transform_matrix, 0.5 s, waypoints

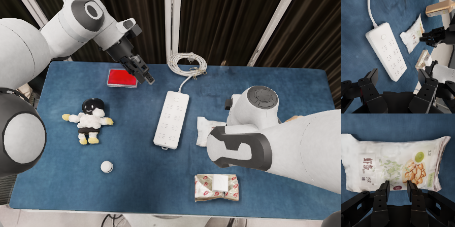R 433 -214 50, 1 -1 -100, -8 -100 1, 31. L 597 83 169, -44 -59 -68, -47 -49 74, 70. Camera 172 -4 855, 40 0 -91, 2 -100 1
right matrix: 0.997 -0.083 0.006 0.433 -0.083 -0.997 -0.006 -0.214 0.006 0.005 -1.000 0.050; gripper: 0.031
left matrix: 0.765 -0.466 -0.444 0.597 -0.641 -0.492 -0.589 0.083 0.055 0.735 -0.675 0.169; gripper: 0.070

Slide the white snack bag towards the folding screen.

right matrix: 0.997 -0.081 0.002 0.510 -0.081 -0.997 -0.007 -0.230 0.003 0.007 -1.000 0.047; gripper: 0.032
left matrix: 0.765 -0.466 -0.444 0.597 -0.641 -0.493 -0.588 0.084 0.055 0.735 -0.676 0.169
